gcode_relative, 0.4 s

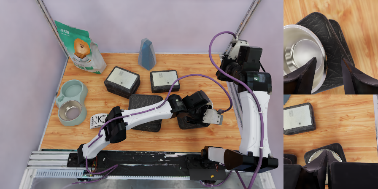R 317 -318 340, 79 1 -62, -7 -99 -11, 0. L 187 -261 155, 5 -71 -71, -91 26 -33, 45. Camera -156 6 947, 51 2 -86, 2 -100 -1

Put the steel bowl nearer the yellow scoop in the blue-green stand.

T2 G91 G1 X4.5 Y-0.5 Z-8.7 A0.0 B-0.1 C-0.1 S0.0
